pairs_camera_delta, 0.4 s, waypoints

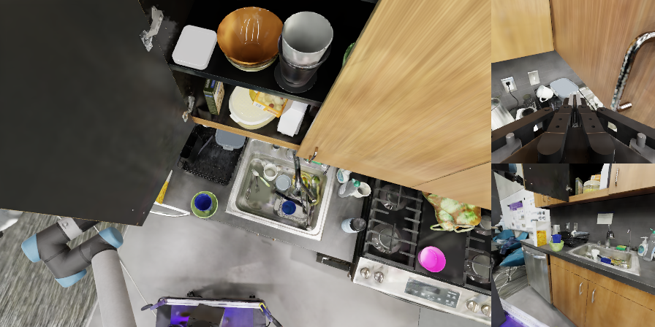R -455 123 989, 69 -49 53, 67 71 -21, 1. Camera 1686, -1 -27 -96

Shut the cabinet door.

position x=+11 y=-5 z=-35 rotation rx=+0.5 ry=+1.3 rz=+2.7 grip=-1
